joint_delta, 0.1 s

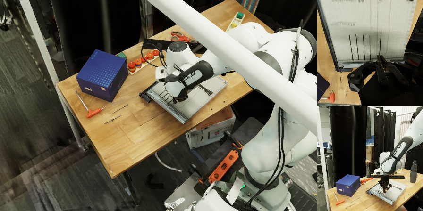R joints -21 10 19 -140 -5 148 -90, 477 -12 82, -3 -1 -100, -100 -2 3, 2. Camera -41 552 1234, 40 -36 -84, -67 -74 -1

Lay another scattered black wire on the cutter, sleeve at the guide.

R505520496498486534504498
